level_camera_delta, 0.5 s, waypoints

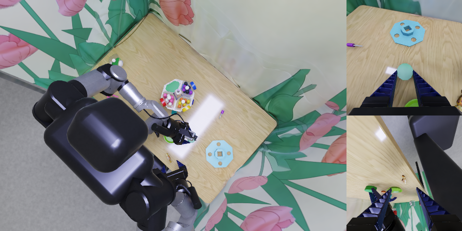R -9 1179 -106, -17 86 47, -94 0 -35, 71. L 98 1208 30, 65 70 -29, -40 0 -92, 44. Camera 1235, 0 99 13, 100 0 0

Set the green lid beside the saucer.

R500500500500500500501 L499511499500500500456
